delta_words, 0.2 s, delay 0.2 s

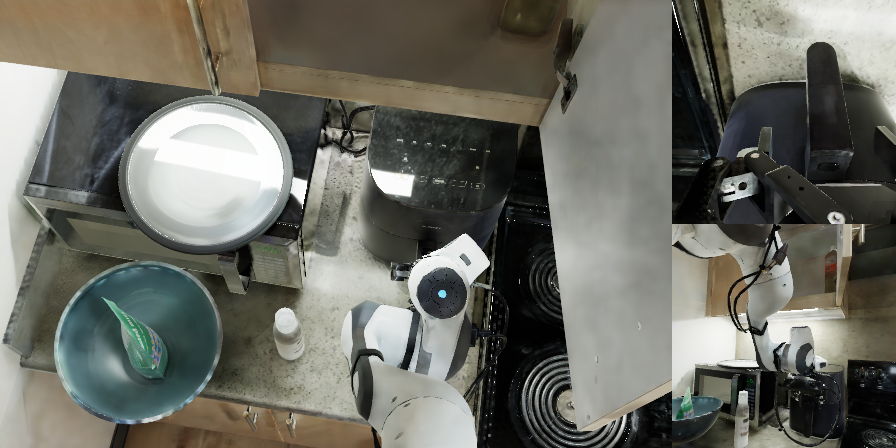R 170 1377 485, 7 91 42, -99 2 11, 79. Camera 1532, 0 92 39, 100 0 0

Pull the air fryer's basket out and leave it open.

R left 8 down 18 away 10 tipleft 1 open 1
